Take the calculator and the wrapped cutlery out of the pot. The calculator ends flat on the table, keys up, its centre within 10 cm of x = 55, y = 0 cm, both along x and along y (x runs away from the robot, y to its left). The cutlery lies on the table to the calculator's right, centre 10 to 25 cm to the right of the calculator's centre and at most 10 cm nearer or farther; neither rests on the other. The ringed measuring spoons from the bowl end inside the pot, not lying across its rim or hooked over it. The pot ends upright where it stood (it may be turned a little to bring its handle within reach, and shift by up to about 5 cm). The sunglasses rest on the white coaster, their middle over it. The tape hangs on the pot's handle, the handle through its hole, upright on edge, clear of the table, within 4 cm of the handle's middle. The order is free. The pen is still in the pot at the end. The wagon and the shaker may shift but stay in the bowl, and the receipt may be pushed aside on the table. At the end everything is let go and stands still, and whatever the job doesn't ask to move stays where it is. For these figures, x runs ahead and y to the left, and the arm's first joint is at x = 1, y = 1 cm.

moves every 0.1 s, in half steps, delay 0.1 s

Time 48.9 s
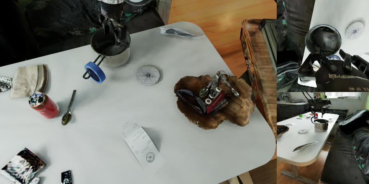C562 R472637380489599491563500423074e595541374

R506504509
R503502506
hold
hold
hold
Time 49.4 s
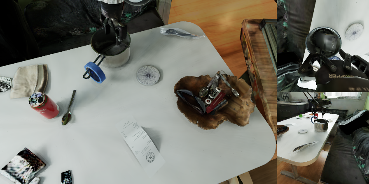C562 R473638382491599492563500422074e594541374

hold
hold
R504518501500504500500
R506534503
R506546503500506500500
R504552501
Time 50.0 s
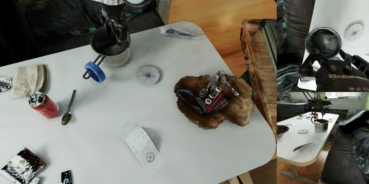C562 R473640382492599492562499421074e594542374

R499548501
R494544500500502506500
R494540500500502506500
R493538499500502506500
R494538497500502506500
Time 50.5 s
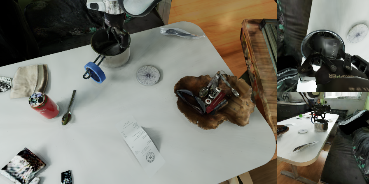C562 R474648382493599492560498420074e593546374

R496542496
R494532494
R494520494
R492502497510500513500
R487490501520500520500
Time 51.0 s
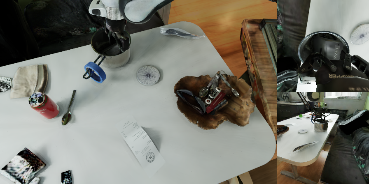C562 R474654383492599493560499420074e592548374

R490484504528500526500
R499478507532500527500
R508472509532500527500
R515470510532502527500
R520468512532502527500
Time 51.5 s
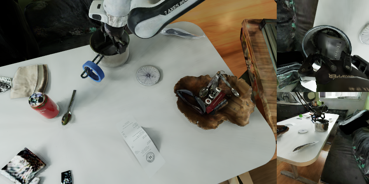C562 R469652383478597511559522423074e593544366

R522468512532500527500
R525468509532500527500
R527468507529500527500
R522466512528500526500
R517464514527500524500
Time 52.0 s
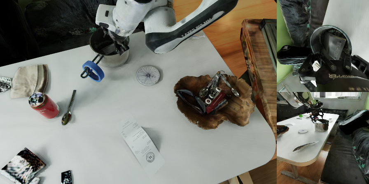C562 R468647384462587532553549431074e596540354

R511468520517500517477
R507478521507500510477
R503488523500500506480
R503494525499498504490
R498500521493498501478
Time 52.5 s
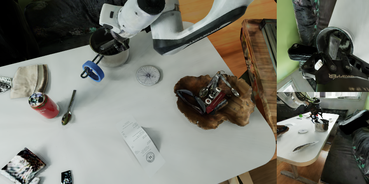C562 R468642387456580541549560436051e598539347

R497506517489498497479
R494512514485496493483
R496512510485496493493
R499506504489496494500
R503502497490498496500
